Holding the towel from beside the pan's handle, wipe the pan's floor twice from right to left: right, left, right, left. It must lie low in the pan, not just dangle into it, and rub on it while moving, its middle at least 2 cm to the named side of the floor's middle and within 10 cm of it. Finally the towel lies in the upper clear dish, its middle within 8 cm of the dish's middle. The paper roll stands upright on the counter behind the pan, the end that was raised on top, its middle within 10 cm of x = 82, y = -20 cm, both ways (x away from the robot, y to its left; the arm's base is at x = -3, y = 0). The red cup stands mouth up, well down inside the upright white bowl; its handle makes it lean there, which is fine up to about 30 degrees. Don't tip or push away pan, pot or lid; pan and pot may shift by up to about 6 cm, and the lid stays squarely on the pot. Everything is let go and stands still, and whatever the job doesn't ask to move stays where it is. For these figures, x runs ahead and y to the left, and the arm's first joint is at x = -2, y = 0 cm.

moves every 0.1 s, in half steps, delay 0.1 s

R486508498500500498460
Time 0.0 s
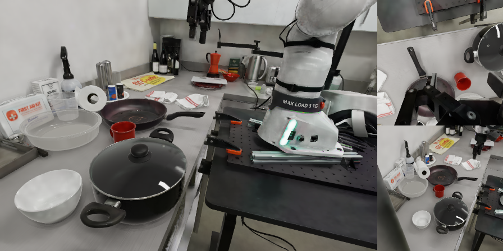C527 R505514417496599489459489409088e608413368

R474516496500500498460
R443534491501498494460
R413550487499498492469
R377570481498498486479
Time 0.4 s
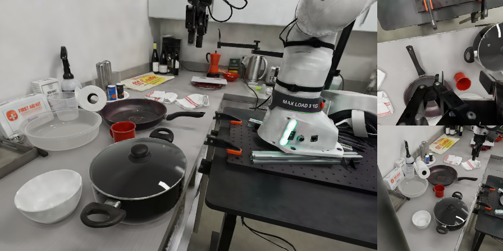C527 R502516416497599490460490409062e603411370

R349586479498498484488
R331598479497500479500
R321608479497500477500
R315612480497500477500
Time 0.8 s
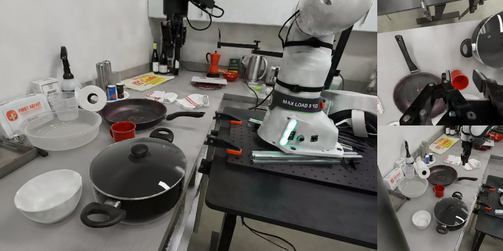C527 R485527412503600491462493408045e581406379

R313614482497498479500
R315618480497500479500
R319622481497500479500
R325626480497500481500
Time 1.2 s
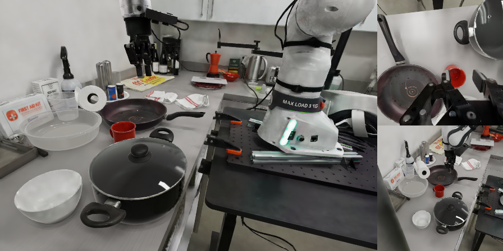C527 R461542409512599492464497407045e548410386

R333630479497500479500
R355620480495500479500
R373608483497502481500
R403582489496502485500
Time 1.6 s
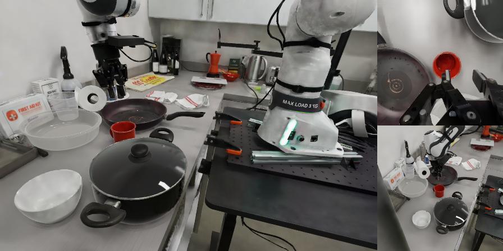C527 R438562406521597492466500406045e520426389

R426558493498502488500
R454530495497502491500
R472508496497504493500
R486496496497504493500
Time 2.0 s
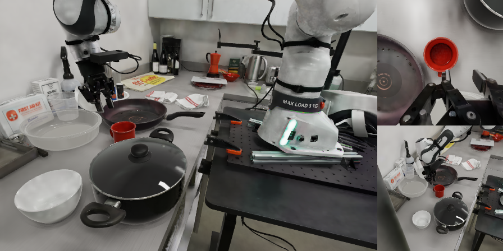C527 R430570406524597492466500406045e510436390

R493490495497504493500
R497490493499504496500
R499492494499504496500
R499496494
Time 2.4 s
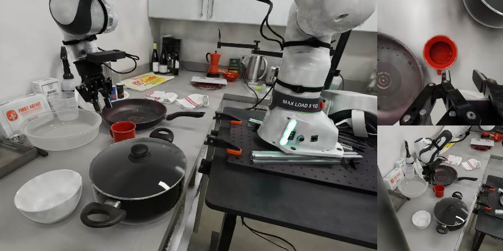C527 R429570406525597492466501406045e509438390

R499498494
R499500496
hold
hold
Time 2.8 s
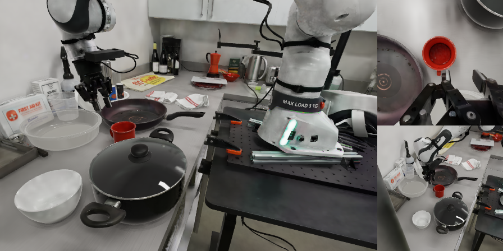C527 R429569405526596491465501406045e509438390

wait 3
R509514497
R515528494500502500500
R530556486500504500500
R543580482500506502500
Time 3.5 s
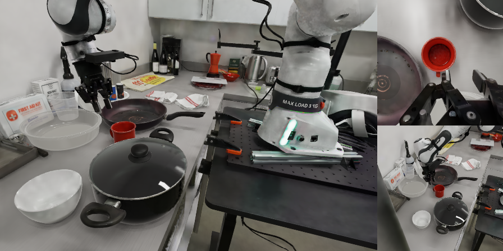C527 R430571404527596490464500407045e508439391

R543588482501506504500
R539584486501506504500
R530570488501504504500
R522560491501502506500
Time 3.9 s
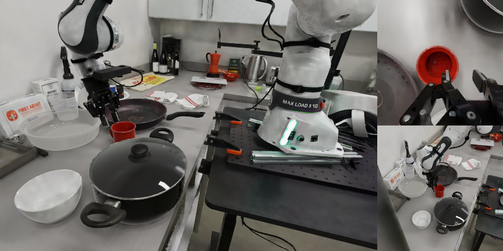C527 R436583402528595489461501408045e506442391

R513550494501502506500
R511546496501502506500
R507530497501500506500
R504518499501500506500
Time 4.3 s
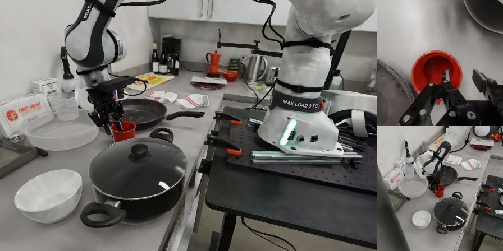C527 R438591401528595488461500408045e504445391

R502508498501500506460
R500502500501500506460
R500502500501500506460
R500502500501500506467
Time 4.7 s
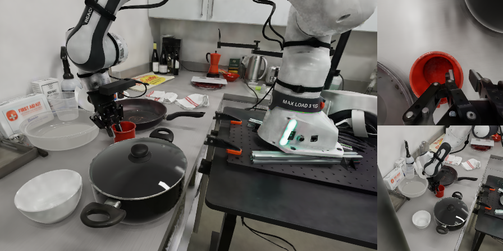C527 R438592401528595489461500408028e503446391

R502500498501500504476
R504498499502500502486
R504494499500500502495
R504494499500500500495
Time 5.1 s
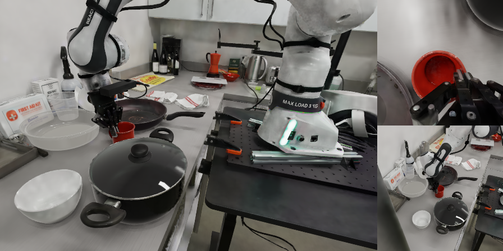C527 R438593401526596489460500408005e504446391

R504496499500500500495
R502496498
R502496500
hold
